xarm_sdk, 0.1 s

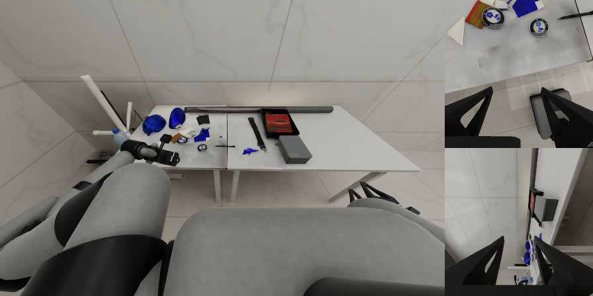R 275 -442 211, 100 2 0, 0 -1 -100, 55. L 488 340 126, 51 -13 -85, -25 -97 0, 89. Base. Camera 64 60 650, 69 0 -72, 0 -100 0
right.set_servo_cartesian([275.4, -441.8, 211.1, -89.9, -0.3, -89.1])
right.set_gripper_position(518)
left.set_servo_cartesian([488.2, 340.4, 126.1, -180.0, -32.0, -14.6])
left.set_gripper_position(841)
base.move(0.0, 0.0, 0.0)

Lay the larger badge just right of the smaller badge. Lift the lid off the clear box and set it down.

right.set_servo_cartesian([275.5, -441.8, 211.2, -90.0, -0.3, -89.0])
right.set_gripper_position(528)
left.set_servo_cartesian([488.0, 340.5, 125.9, -180.0, -31.9, -14.6])
base.move(10.1, 1.7, 0.0)
